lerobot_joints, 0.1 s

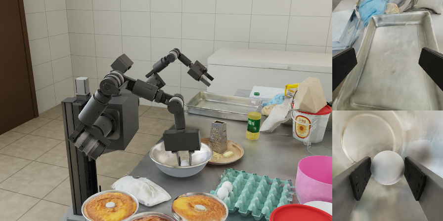R joints 53 91 92 74 -1 62 -86, 485 -277 47, 13 -1 -99, 99 -3 13, 43. L joints -97 -2 58 -111 -85 79 -9, 526 614 193, 78 -2 -62, -14 -98 -15, 86. Torso joints 377. Base. Head 0 44. Camera 660 -1647 806, -18 92 -34, 98 19 0
{"right_j1.pos": 53.3, "right_j2.pos": 91.2, "right_j3.pos": 91.6, "right_j4.pos": 74.0, "right_j5.pos": -0.8, "right_j6.pos": 61.7, "right_j7.pos": -86.0, "right_grip.pos": 50, "left_j1.pos": -97.2, "left_j2.pos": -2.0, "left_j3.pos": 57.5, "left_j4.pos": -111.4, "left_j5.pos": -85.1, "left_j6.pos": 79.2, "left_j7.pos": -8.5, "left_grip.pos": 100, "t1.pos": 377.1, "forward.pos": 0.0, "left.pos": 0.0, "turn_left.pos": 0.0, "pan.pos": 0.0, "tilt.pos": 44.0}

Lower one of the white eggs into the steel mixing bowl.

{"right_j1.pos": 53.2, "right_j2.pos": 91.3, "right_j3.pos": 91.6, "right_j4.pos": 74.2, "right_j5.pos": -0.7, "right_j6.pos": 61.4, "right_j7.pos": -86.0, "right_grip.pos": 68, "left_j1.pos": -97.2, "left_j2.pos": -2.0, "left_j3.pos": 57.5, "left_j4.pos": -111.4, "left_j5.pos": -85.1, "left_j6.pos": 79.2, "left_j7.pos": -8.5, "left_grip.pos": 100, "t1.pos": 377.1, "forward.pos": 0.0, "left.pos": 0.0, "turn_left.pos": 0.0, "pan.pos": 0.0, "tilt.pos": 43.9}
